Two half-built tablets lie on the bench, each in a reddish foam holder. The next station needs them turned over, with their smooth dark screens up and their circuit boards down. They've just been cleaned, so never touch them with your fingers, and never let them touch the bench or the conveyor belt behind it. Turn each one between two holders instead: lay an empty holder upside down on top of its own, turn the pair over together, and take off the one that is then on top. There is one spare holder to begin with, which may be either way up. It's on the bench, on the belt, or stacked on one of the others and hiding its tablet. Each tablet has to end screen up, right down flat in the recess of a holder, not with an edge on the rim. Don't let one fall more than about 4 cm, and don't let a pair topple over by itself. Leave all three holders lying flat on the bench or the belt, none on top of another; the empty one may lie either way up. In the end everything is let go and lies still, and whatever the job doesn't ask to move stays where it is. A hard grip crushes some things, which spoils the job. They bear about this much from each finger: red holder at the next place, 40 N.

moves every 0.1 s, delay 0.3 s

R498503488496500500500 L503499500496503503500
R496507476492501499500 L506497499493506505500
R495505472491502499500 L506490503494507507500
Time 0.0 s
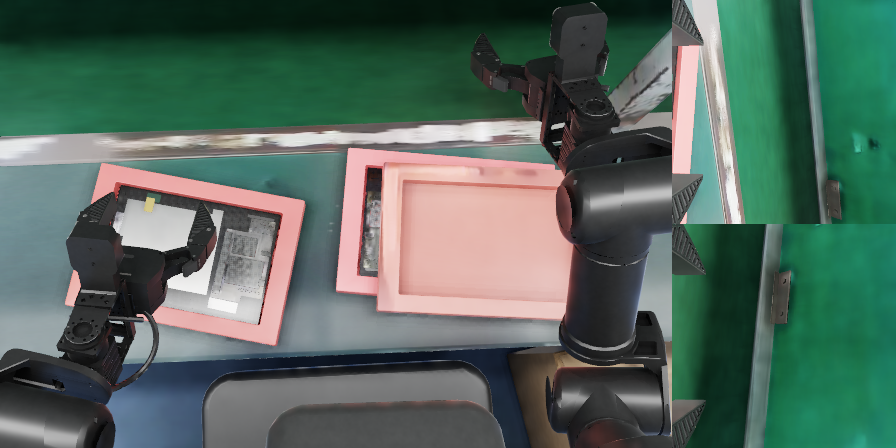C579 R553722360486560579598500518108e568711238 L435724304507558581599502490108e417711179

R494504473491501499500 L506491503493506507500
R501507470488503498500e541486511 L503491503492502502500e448486551
R502508465486504498500e535486512 L499492500489498499500e447480548
R502507459484505498500e524489510 L499488498487497496500e438468543
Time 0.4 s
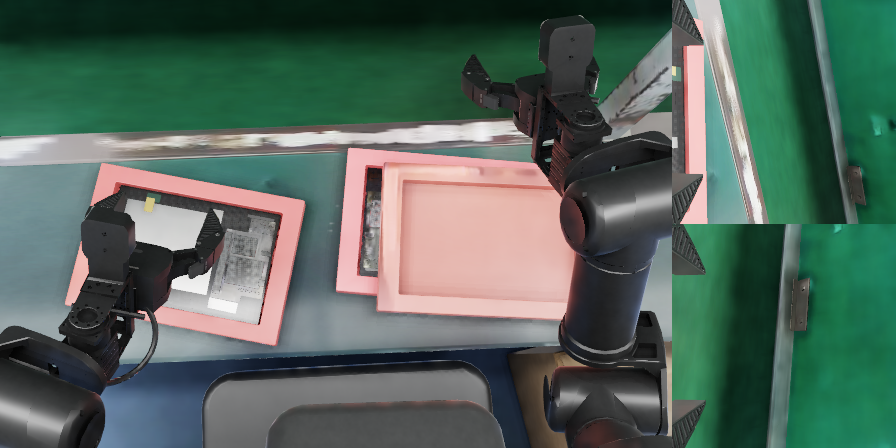C579 R549725351487567573599501517108e569710239 L440724303510567574598508479108e412712190

R503507455484506498500e518492507 L500487496485496495500e433458539
R503507454483509498500e522492503 L495492496487496496500e445461527
R503509453482511498500e555476501 L492500497490496499500e462469514
R503512454482512497500e578458504 L494503500497498501500
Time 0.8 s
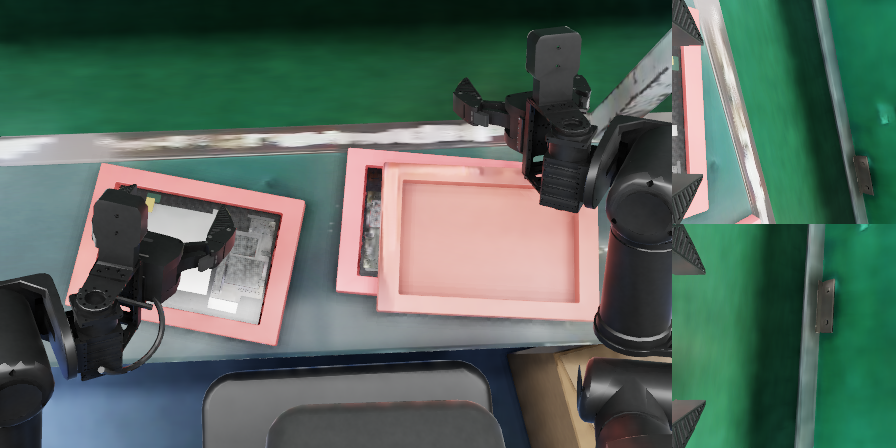C579 R548727342491576564599501513108e580706240 L444721303513572568598503479108e398707201

R505515458483511495500e576444511 L501502499
R503509476491505495500 Le493493499
R504503493498500496500 Le493493499
hold
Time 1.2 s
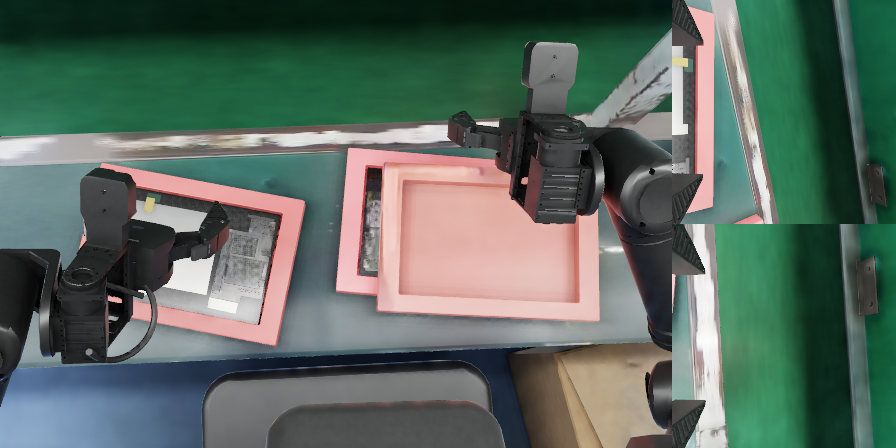C579 R547730326499589546600503496108e596698241 L441721302511577562598500482108e387698206

hold
hold
hold
R500526505496500500500 L503518518493500501500
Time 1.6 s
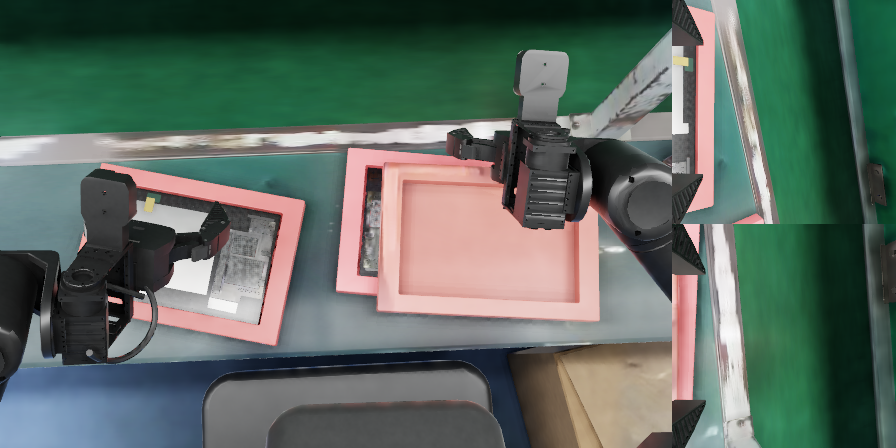C579 R548731324502589545600500495108e604691243 L442721302511577562598500482108e386697206

R499553511491500500500 L506537536485500502500
R500562506491500500500e491503507 L504546546482500504500
R499556503494500500500e495503503 L504546546483500504500
R502532499497501499500 L495548538487500503500e515494549
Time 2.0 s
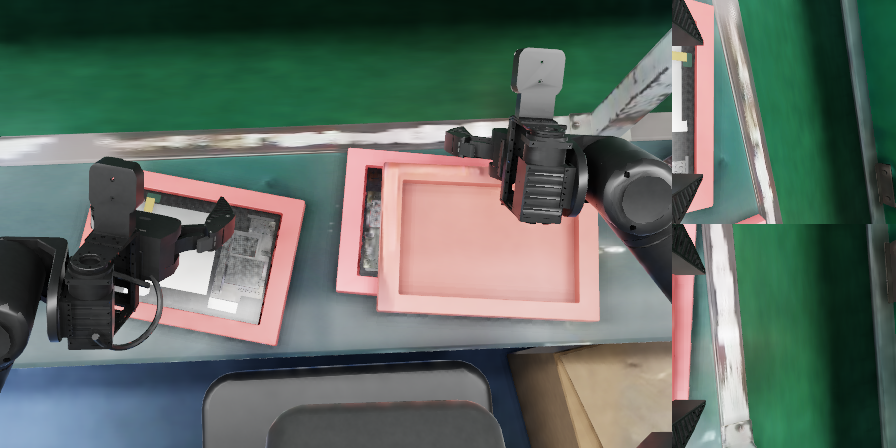C579 R548737326502591542600500496108e603692244 L443726306511582557598500482108e385696212

R501511498 L485551531490500502500e510494531
R502498486500502500500 L480552515495499502500
R504495473500504500500 L485549504
R502498479 L493530496
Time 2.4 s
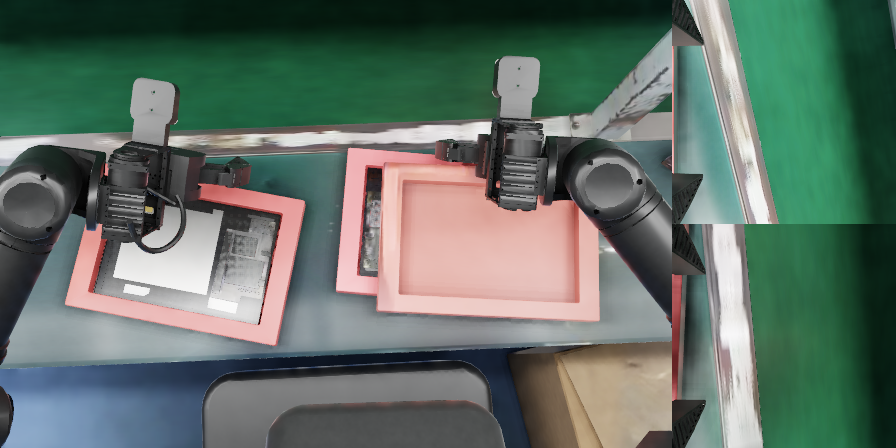C579 R548754327502594535600500495108e601693244 L441749324507593537598500481108e390694235

R501501491e509493498 L497510496
R497502510e500492512 L498500487500498499500e490495489
R494502522 L497499475500497499500e485495478
R479500525 L494500467500497501500
